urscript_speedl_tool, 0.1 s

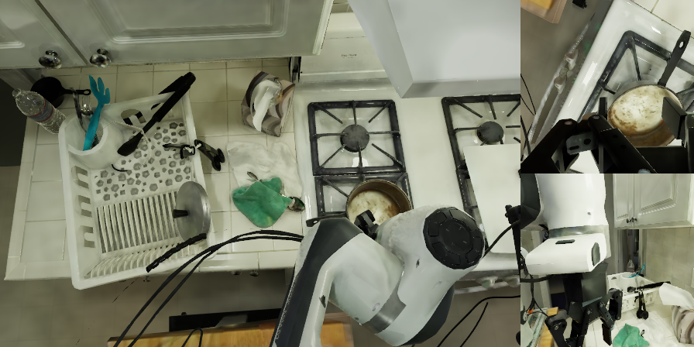R 222 739 57, 3 100 4, -50 -2 87, 56. Camera 975, 0 96 28, 100 0 0

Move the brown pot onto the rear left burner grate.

speedl(in_tool([-0.048, -0.015, 0.093, -0.15, -0.03, 0.68]), a=5)
rq_move(103)
